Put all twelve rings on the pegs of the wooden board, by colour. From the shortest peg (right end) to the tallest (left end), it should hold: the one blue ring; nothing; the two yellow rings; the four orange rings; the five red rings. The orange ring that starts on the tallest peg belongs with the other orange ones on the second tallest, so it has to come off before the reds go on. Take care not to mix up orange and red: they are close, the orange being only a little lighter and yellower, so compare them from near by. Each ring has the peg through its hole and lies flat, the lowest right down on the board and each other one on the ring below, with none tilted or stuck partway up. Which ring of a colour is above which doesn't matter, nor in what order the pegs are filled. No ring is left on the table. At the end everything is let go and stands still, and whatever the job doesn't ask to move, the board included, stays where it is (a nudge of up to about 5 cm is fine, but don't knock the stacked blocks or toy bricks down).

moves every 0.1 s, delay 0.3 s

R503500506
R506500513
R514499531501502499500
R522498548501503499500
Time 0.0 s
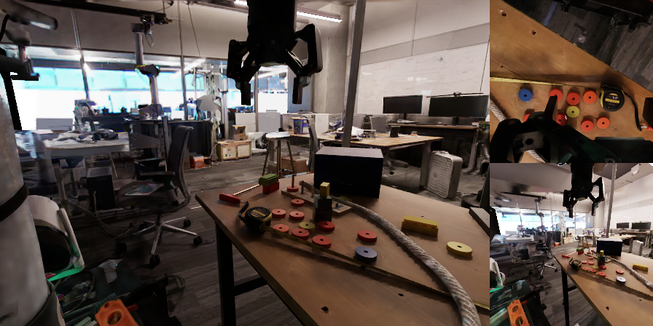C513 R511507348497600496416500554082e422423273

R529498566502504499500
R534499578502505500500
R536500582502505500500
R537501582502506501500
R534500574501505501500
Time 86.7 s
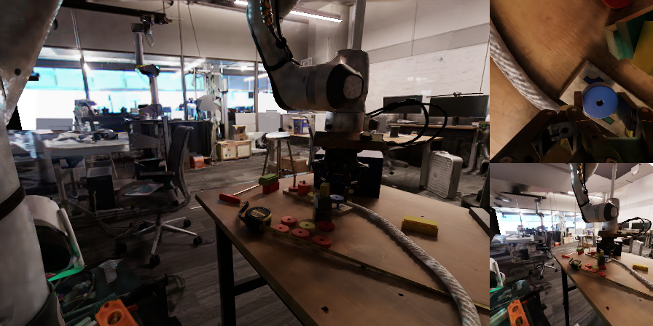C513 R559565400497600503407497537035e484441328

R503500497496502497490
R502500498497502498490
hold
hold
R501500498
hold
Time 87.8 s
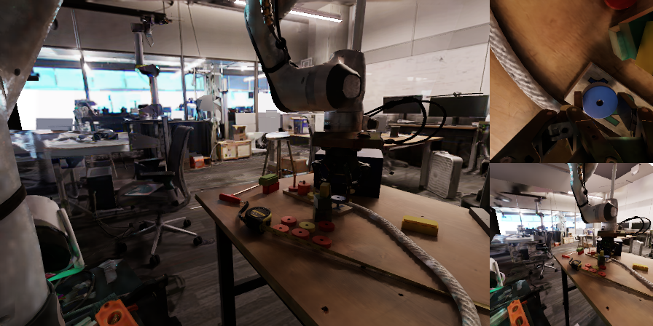C513 R560565399500600500408500539035e483441328

R501501503
R501501503
R500501502
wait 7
R500501500
hold
R500502500
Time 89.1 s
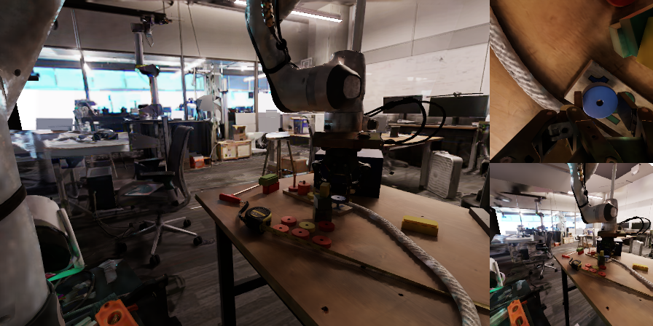C513 R560566400500600500408500539035e484441329

R500502500
R500502500
hold
R500502501
hold
hold
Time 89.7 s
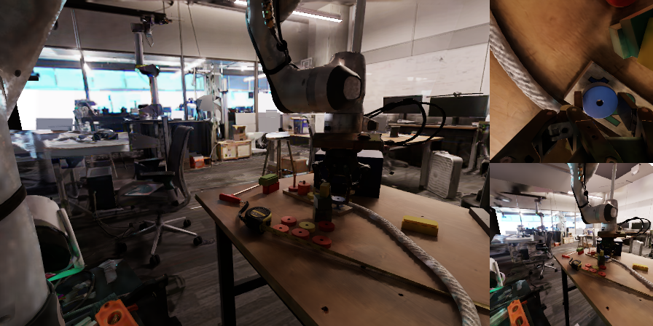C513 R560566399500600500408500539035e484441329

R500502501
hold
R501502501
R501502501
R501502501
R501502501
R501502501
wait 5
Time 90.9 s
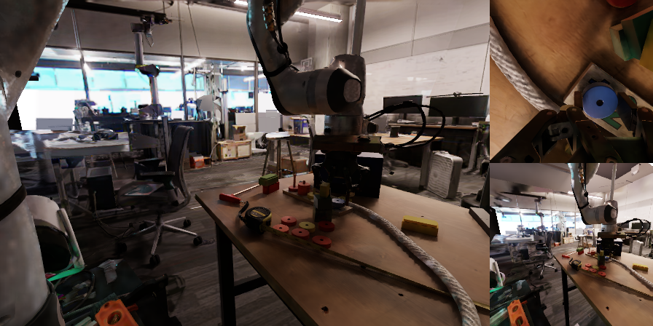C513 R560568399499600499408500539035e484442329

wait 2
R499501499
R499503499
R499504499
R499505499
R499504499
R499502499
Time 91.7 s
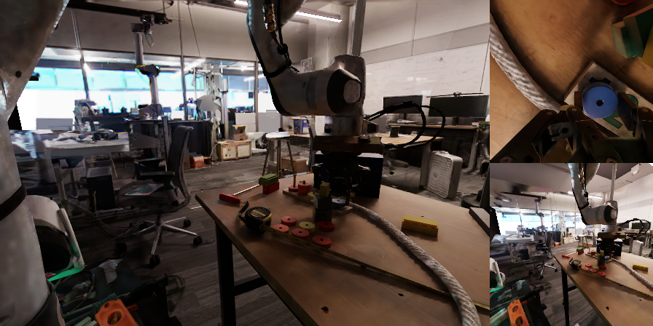C513 R560568400500600500408500539035e485442330

R499501499500500500514
R499500499500500500512
R499500499500500500512
R499500499500500500507
R496486496
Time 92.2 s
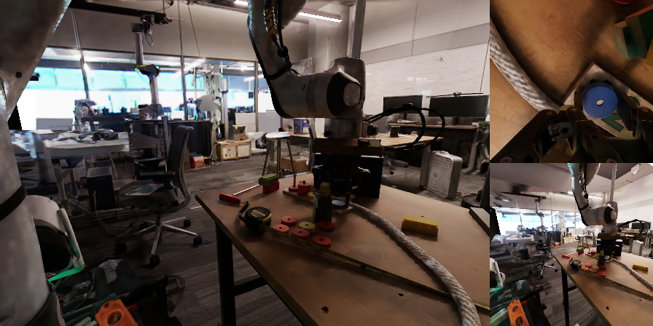C513 R560569400500600500408500539038e485443330

R493472494
R492449493
R491428492500499501500
R484422488499492501496
R479423485499485502500
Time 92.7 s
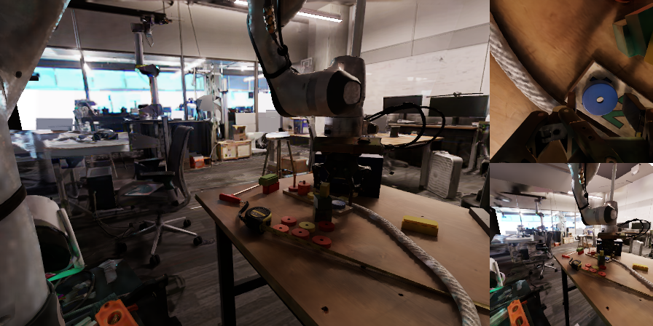C513 R561567400501600501408500539047e484442329

R471444480499472502500
R465464474498462502500
R459485469498451502500
R454495465498443502500
R451499463498437501500
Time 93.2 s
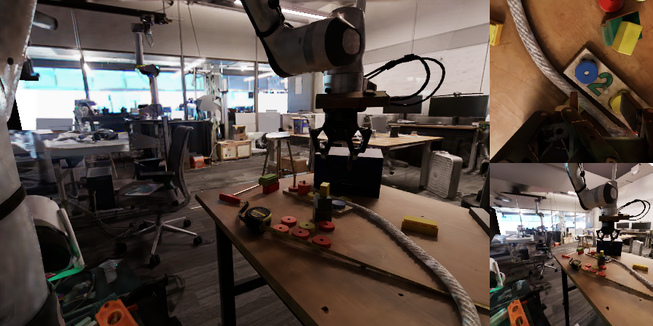C513 R558543399502600501403502524043e476433322

R450499463499433501500
R451497464500432500500
R451495464501433500500
R453495465502436500500
R454496466502439500500
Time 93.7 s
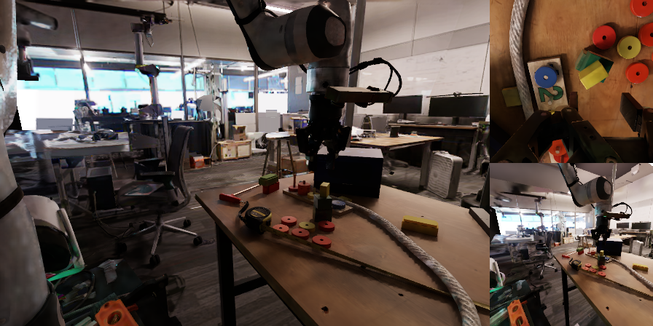C513 R544543390499600499412499453043e467426314

R458505470502446500500
R461515473503451500500
R466527477503459500500
R471536481503466501500
R477539486502474501500
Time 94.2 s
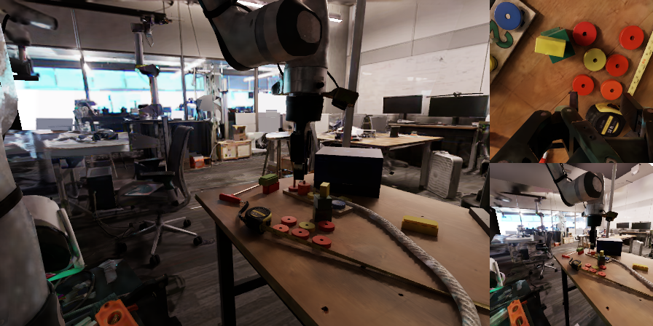C513 R530545379500600497470498405043e457422308

R482538490502480501500
R488532495502486501500
R492526498502490500500
R496517500501494500500
R498509501501496500500
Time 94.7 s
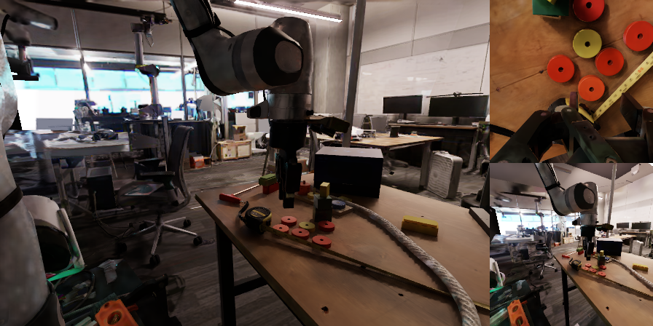C513 R522558373500600499507499400043e456421307

R499503502501497500500
R500500501501497500500
hold
hold
hold
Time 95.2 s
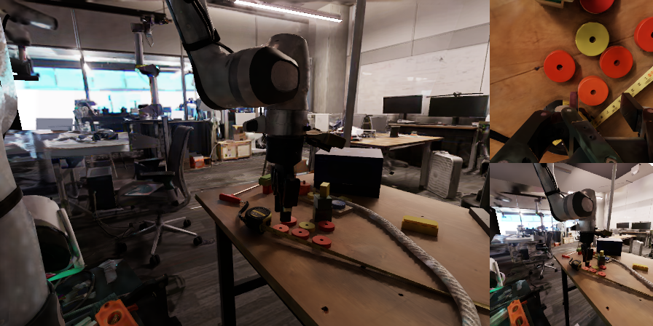C513 R520563372500600500512500401043e458422309

hold
hold
hold
hold
hold
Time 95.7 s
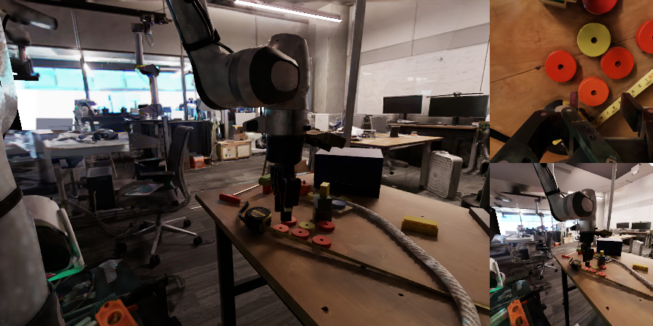C513 R521563373500600500514500401043e458422309

R499500500
R499501500
hold
R500502500
R500502500
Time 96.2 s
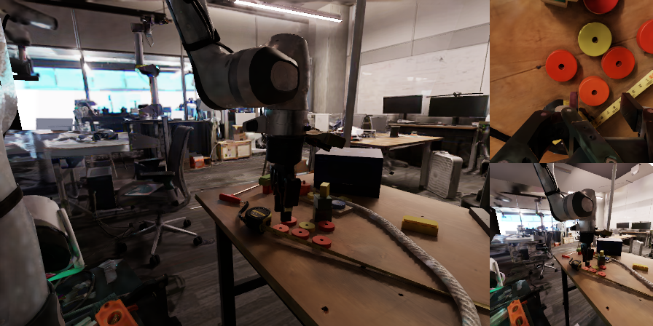C513 R520563373500600500514500401043e458422309

R500502500
R500503500
R500503501
R500504501
R501504501
R501504501
R501504501
R501504501
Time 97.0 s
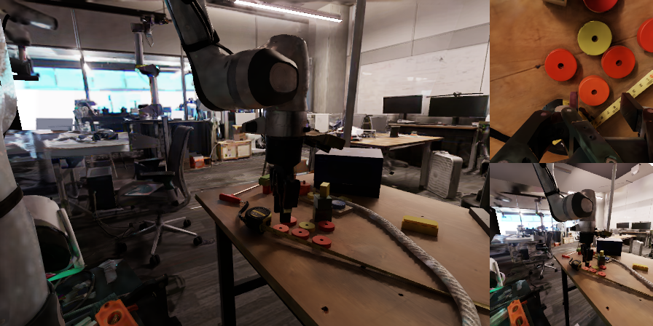C513 R520564372500600500514500401043e458422309

R501504501
R501504501
R501504501
R501507501
R501511501
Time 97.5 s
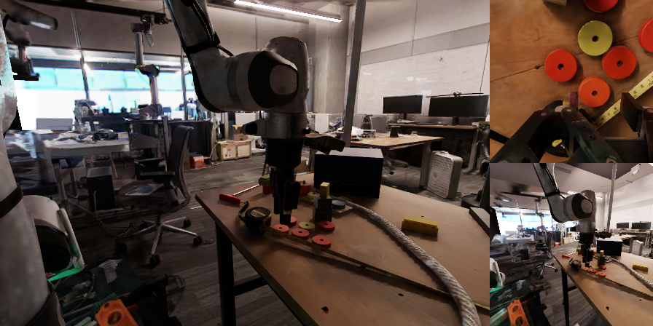C513 R520565373500600501514501401043e459423309

R501516501
R501521500
R501518500
R501514500
R502508500
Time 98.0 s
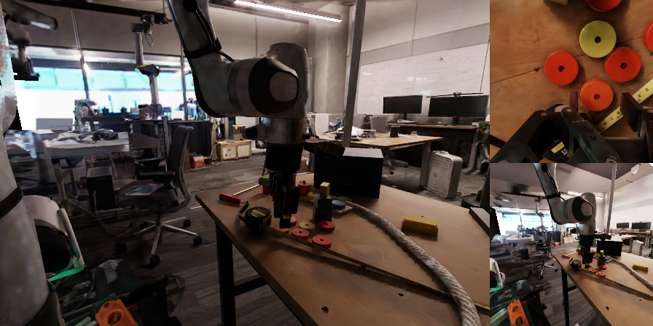C513 R520568373500600501514501401043e461423311

R503503500
R503500500
R503499500
R503499500
R503499500
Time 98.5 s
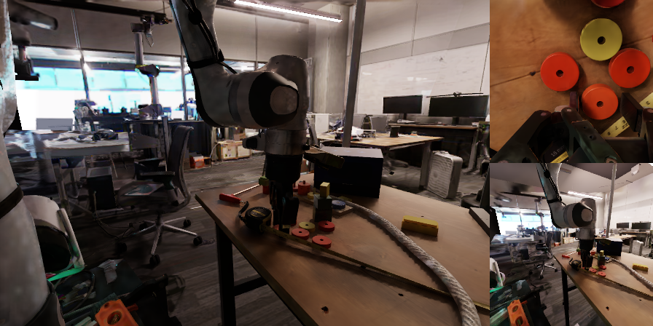C513 R520572373499600501514501401043e464425313

R502499500
R502499501
R502499501
hold
hold
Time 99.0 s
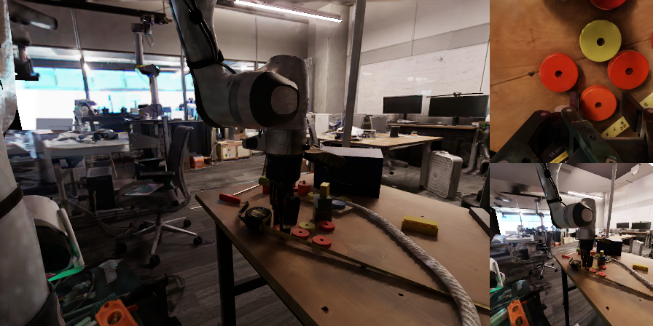C513 R520572372499600501515501401043e464425313

hold
hold
hold
R499500500499500500460
R499500500499500500460
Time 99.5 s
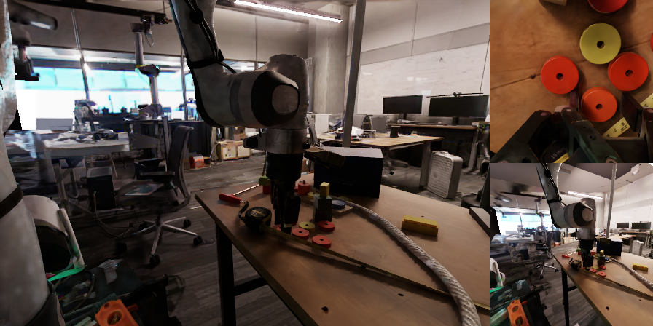C513 R520572373500600501514501401043e464425313

R499500500499500500460
R499500500499500501465
R495487496500500501465
R491473493500500501465
R492456493
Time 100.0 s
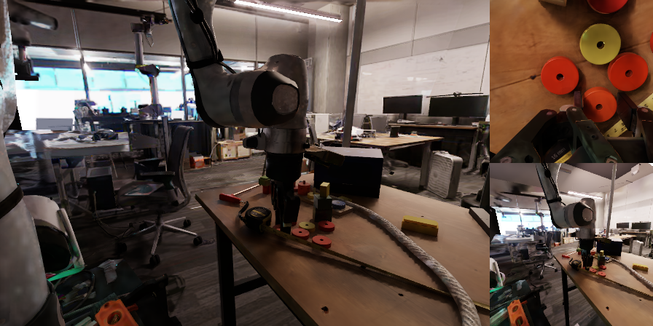C513 R521572373501600500514500401035e464425312

R492441495
R495442502501503500490
R497450509502506500490
R506469528502517500490
R514485546502528501490
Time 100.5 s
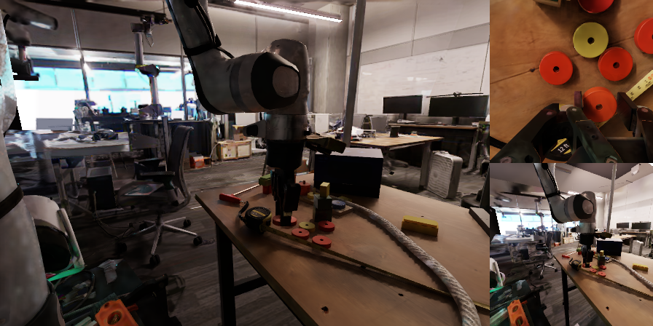C513 R521563372500600498513498401035e459423309

R525497567502539502490
R535505582501547503490
R541510589500550503490
R545513591500551503490
R543512584500548503490
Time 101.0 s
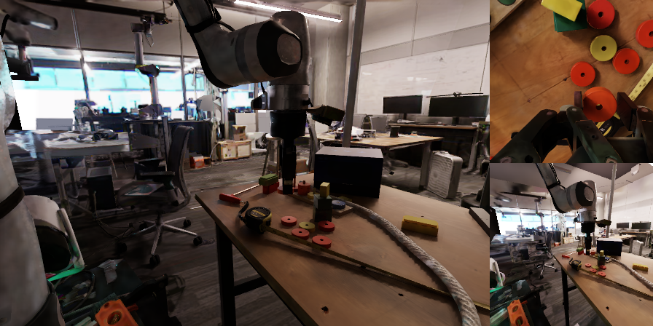C513 R525551384503600500483501401035e457423310

R540510575500544502490
R534507560499536502490
R527504548499529501490
R520505534499519501490
R514507523499513501490
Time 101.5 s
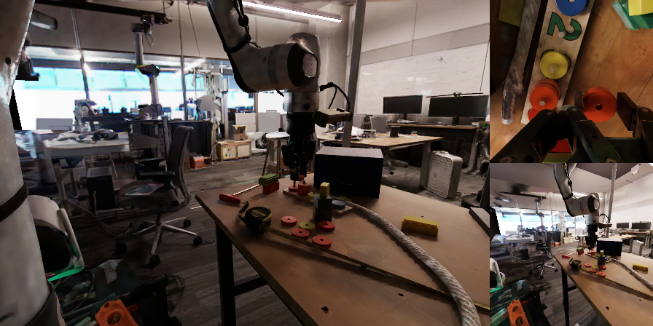C513 R538554413501600501430501429035e473434326

R508508514500507501490
R505508508500504501490
R503505504
R501503503
R501501502
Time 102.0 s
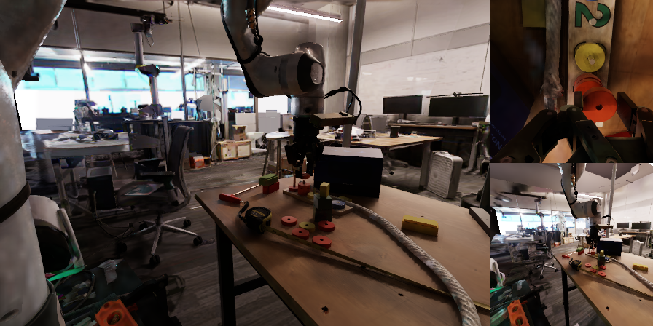C513 R544556423500600500416500446035e479442335

R500500502
R500499502
R500499502
R500499502
hold
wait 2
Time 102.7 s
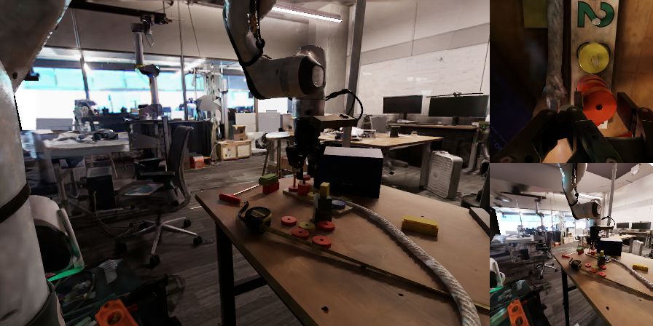C513 R544557424500600500415500447035e479443336

hold
hold
R499501501
R500501502
R500501502
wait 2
R500501501
